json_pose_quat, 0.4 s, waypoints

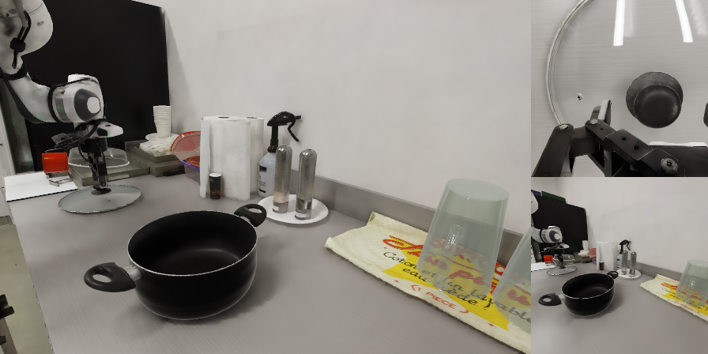R 497 423 55, 0 0 -100, 6 100 0, 84. Camera 257 -588 387, 67 67 -31, 71 -70 4
{"arm": {"position": [0.497, 0.423, 0.055], "rotation": [0.001, 0.032, 0.999, 0.001], "gripper": 0.084}}

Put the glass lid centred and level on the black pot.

{"arm": {"position": [0.497, 0.423, 0.047], "rotation": [0.001, 0.032, 0.999, 0.002]}}
